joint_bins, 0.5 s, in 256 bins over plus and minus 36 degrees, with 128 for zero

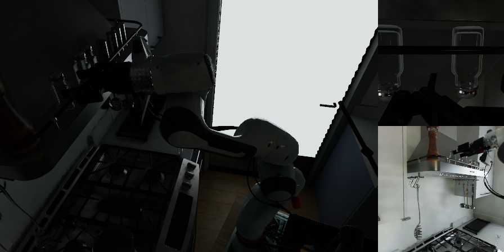R joints 0 -17 27 -73 2 140 5, 469 326 869, 89 44 -16, -44 90 0, 82. Camera -52 642 1205, 38 -65 -66, -86 -51 0

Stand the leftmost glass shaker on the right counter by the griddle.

126 135 133 129 121 134 131 241
